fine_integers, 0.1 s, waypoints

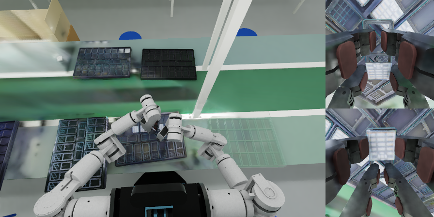R 444 -32 71, 11 14 -98, -75 67 1, 53. L 489 23 54, -4 -6 -100, 75 -66 1, 31. Camera 48 -6 1288, 45 -3 -89, -5 -100 1
44427,-3160,7103,-12146,27177,1225,5266,48861,2301,5437,28236,12773,-965,3100

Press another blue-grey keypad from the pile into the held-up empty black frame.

44447,-3131,7121,-12136,27181,1275,6255,48885,2287,5536,28292,12548,-1027,6223
